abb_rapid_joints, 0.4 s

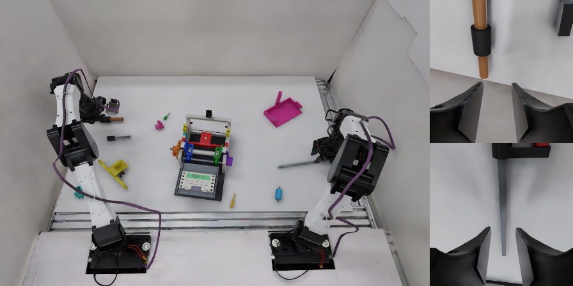R joints -25 106 74 -55 2 59, 312 -419 51, 5 -7 -100, -99 -13 -4, 30. L joints 19 142 138 -76 11 106, 498 485 82, 23 -12 -97, -97 -7 -22, 38. Camera -170 -14 946, 53 -1 -85, -1 -100 0
T_ROB_R: MoveAbsJ [-24.6,105.9,74.3,-54.7,2.5,58.7], vmax, fine, tool0;
T_ROB_R: g_MoveTo 30.3;
T_ROB_L: MoveAbsJ [19.1,141.8,137.6,-75.7,11.0,105.5], vmax, fine, tool0;
T_ROB_L: g_MoveTo 38.0;

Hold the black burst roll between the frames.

T_ROB_R: g_MoveTo 29.7;
T_ROB_L: MoveAbsJ [19.3,145.3,138.7,-71.6,11.0,108.1], vmax, fine, tool0;
T_ROB_L: g_MoveTo 37.5;
